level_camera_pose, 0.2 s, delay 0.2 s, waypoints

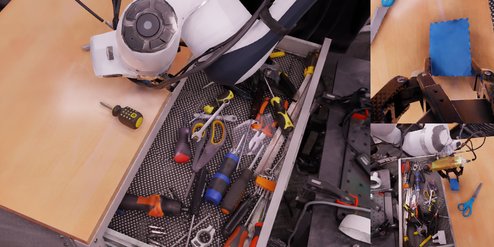R -79 680 588, -11 85 51, 79 39 -48, 38. Camera 713, 0 83 56, 100 0 0
R480670397489585551579539452038

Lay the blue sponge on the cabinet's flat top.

R479672398489583554578541453050
